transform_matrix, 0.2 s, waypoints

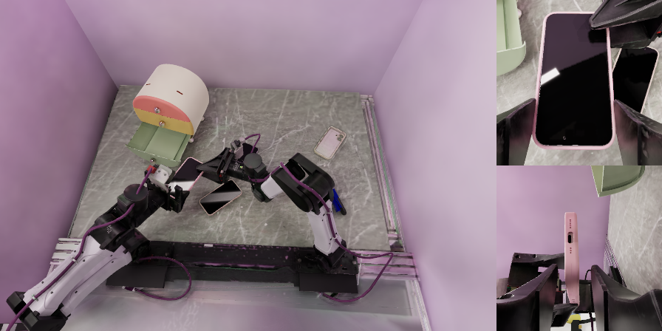R 266 118 130, 30 95 -3, -3 -3 -100, 35. L 191 189 146, 82 -43 -38, -47 -88 0, 75. Camera -162 -49 974, 47 1 -88, 4 -100 1
right matrix: 0.954 -0.026 0.297 0.266 -0.298 -0.028 0.954 0.118 -0.017 -0.999 -0.034 0.130; gripper: 0.035
left matrix: 0.339 -0.467 0.817 0.191 -0.177 -0.884 -0.432 0.189 0.924 0.002 -0.382 0.146; gripper: 0.075

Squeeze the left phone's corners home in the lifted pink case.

right matrix: 0.953 -0.020 0.303 0.267 -0.303 -0.022 0.953 0.120 -0.013 -1.000 -0.027 0.131; gripper: 0.038
left matrix: 0.339 -0.467 0.816 0.191 -0.177 -0.884 -0.432 0.189 0.924 0.002 -0.383 0.146; gripper: 0.057
